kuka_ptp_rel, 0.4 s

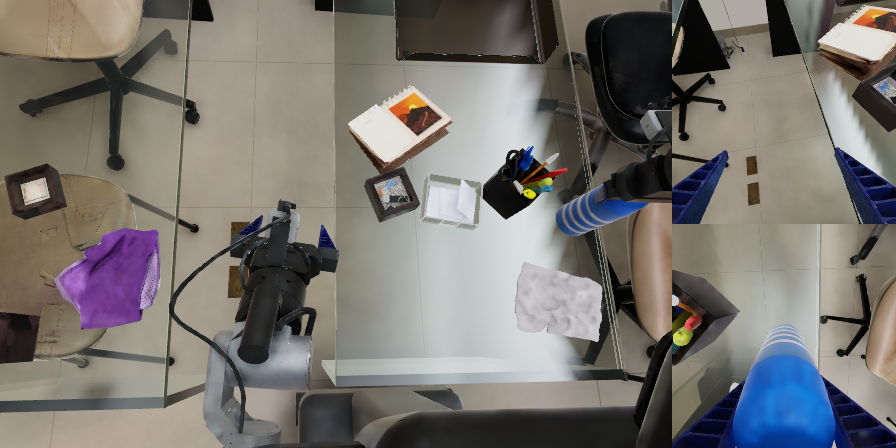R joints -41 -71 32 -108 -71 87 -50, 367 -322 146, 15 0 -99, 0 -100 0, 64. L joints 26 12 -6 -133 13 45 96, 337 223 85, 80 -12 -59, -16 -99 -1, 103. Camera 141 198 841, 25 -7 -97, -2 -100 6

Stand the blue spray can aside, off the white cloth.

R: PTP_REL {A1 0.26, A2 0.49, A3 0.45, A4 0.54, A5 0.68, A6 -0.57, A7 -0.25}
R: GRIP(45.1)
